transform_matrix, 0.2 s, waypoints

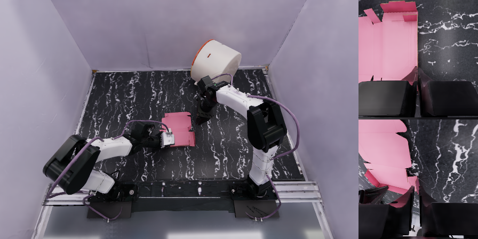R 328 -80 71, 10 29 -95, -4 -96 -29, 10. L 210 71 29, 12 -81 -57, -99 -5 -13, 1. Camera -127 16 856, 51 0 -86, -1 -100 0
right matrix: 0.994 -0.044 0.104 0.328 -0.072 -0.955 0.287 -0.080 0.087 -0.293 -0.952 0.071; gripper: 0.010
left matrix: -0.080 -0.990 0.119 0.210 -0.585 -0.050 -0.809 0.071 0.807 -0.134 -0.575 0.029; gripper: 0.001

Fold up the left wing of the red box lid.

right matrix: 0.992 0.015 0.128 0.348 -0.056 -0.840 0.540 -0.070 0.116 -0.543 -0.832 0.068; gripper: 0.020
left matrix: -0.078 -0.990 0.120 0.210 -0.585 -0.052 -0.809 0.071 0.807 -0.133 -0.575 0.029; gripper: 0.000
